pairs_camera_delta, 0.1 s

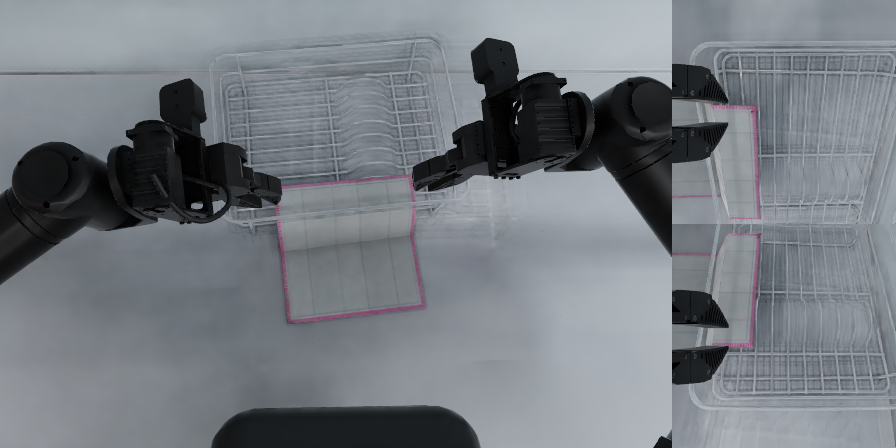R 141 -67 792, -39 20 90, 92 0 40, 21. L -110 -42 773, 30 14 94, 94 -19 -27, 22. Camera 854, 4 -29 -96

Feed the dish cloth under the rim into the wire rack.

R: position x=+0 y=-4 z=+4 rotation rx=-0.4 ry=+0.5 rz=-0.1 grip=+1 | L: position x=-1 y=-4 z=+4 rotation rx=-0.1 ry=-0.2 rz=+0.0 grip=+1
